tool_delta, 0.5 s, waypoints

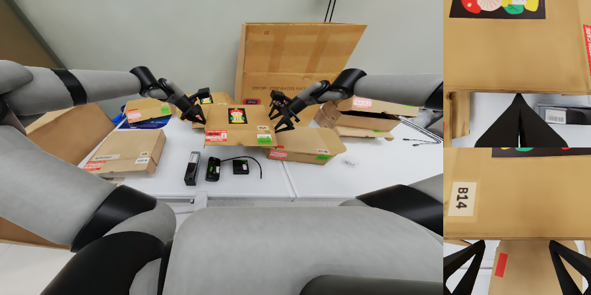R 217 318 445, -61 79 0, 2 1 100, 89. L -78 310 453, 62 79 1, 0 0 -100, 0. Base. Camera 488, 0 72 70, 100 0 0

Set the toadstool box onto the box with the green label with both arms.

R500500500500500500501 L500500500 B500475500
